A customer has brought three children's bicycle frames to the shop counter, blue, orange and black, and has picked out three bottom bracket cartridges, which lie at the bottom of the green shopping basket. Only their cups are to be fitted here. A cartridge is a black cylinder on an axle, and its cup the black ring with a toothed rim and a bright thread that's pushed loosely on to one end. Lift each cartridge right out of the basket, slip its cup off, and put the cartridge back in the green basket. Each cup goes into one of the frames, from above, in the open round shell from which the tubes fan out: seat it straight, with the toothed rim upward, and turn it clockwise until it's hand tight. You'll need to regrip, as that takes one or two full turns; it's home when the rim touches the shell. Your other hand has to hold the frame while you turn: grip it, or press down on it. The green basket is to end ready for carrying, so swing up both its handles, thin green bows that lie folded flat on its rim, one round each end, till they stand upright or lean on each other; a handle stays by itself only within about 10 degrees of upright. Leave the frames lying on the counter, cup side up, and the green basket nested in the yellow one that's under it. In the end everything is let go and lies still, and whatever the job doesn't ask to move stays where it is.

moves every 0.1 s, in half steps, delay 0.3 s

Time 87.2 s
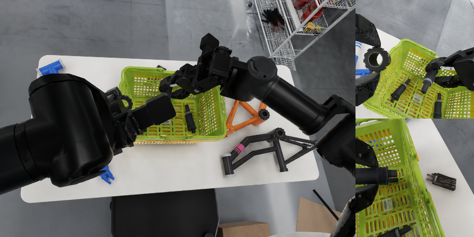C567 R522676336463592512589539478033e617606281 L486649313503580559550550429050e426571234

R524580480515492487490 L394566482465472495490
R523576482513494489490 L399570470467474495490
R519574486511494491490 L403572464469474492490
R515568489507496491490 L412572457473476492490
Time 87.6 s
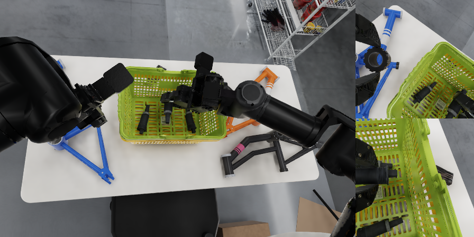C567 R526690334471592525594533490033e619611277 L465660312497593536567529431050e425570233

R513562493504496494490 L414566457475478494490
R508554497502498496490 L426558454478482496490
R510550501 L430552457482484497490
R504544502 L447544462484486495490
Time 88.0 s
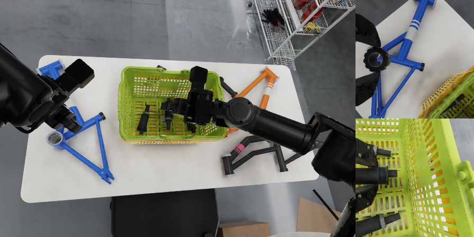C567 R527701333475591532596528496033e617614275 L447673305498599516579511440050e425571233

R506542504500498498490 L449540466486486497490
R506538504 L460532473488490499490
R508532503 L468528475490492499490
R508526503 L476520482494494498490
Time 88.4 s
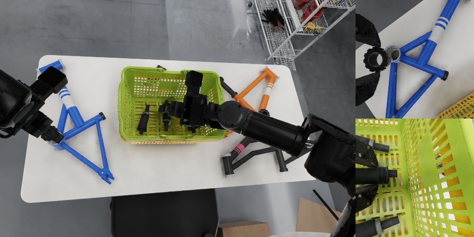C567 R526709334476591533596526497033e612615274 L434682297500600503586501449050e425573233

R508520505 L481516484494496498490
R510514503500500500517 L489510491
R510508503500500500517 L498504496e502510496
R510508501500500500514 Le500510496
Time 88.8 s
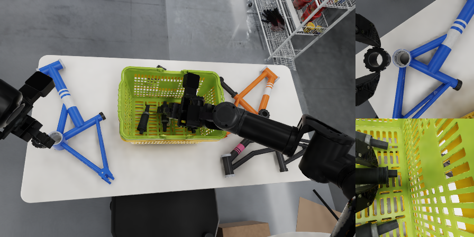C567 R526713335476591533597526497033e609615274 L428687293502600497589497454050e426574234

R512508501498500500506 L504504496
R512508499 L502504494
R512510501
R512508501
